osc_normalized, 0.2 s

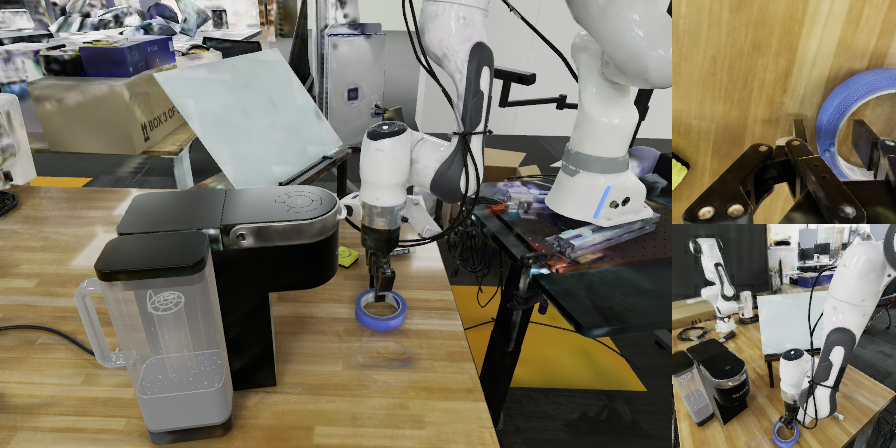R 493 89 24, -1 1 -100, -1 100 1, 42. Camera 703 781 590, -15 -86 -49, -99 17 1

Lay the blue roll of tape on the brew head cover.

[0.000, 0.000, 0.000, 0.000, 0.000, 0.000, 0.05]
